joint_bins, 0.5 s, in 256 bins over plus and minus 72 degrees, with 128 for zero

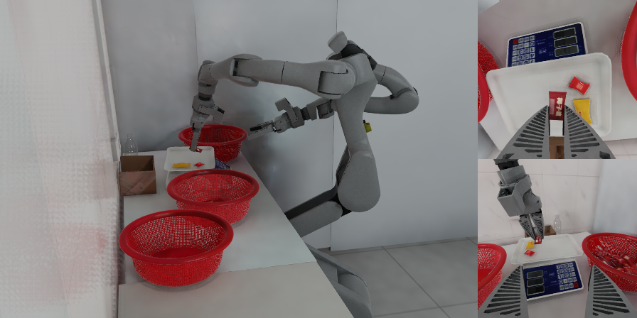R joints -144 4 8 -166 4 -24 8, 350 -246 222, 92 3 -38, 3 -100 -1, 119. L joints -26 -4 110 -56 6 -24 -59, 586 -158 177, 26 -15 -95, -2 99 -16, 26. Camera 100 1841 868, 14 -93 -34, -99 -14 0

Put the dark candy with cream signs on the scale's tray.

128 128 128 128 128 128 128 253 132 124 129 133 131 132 131 45
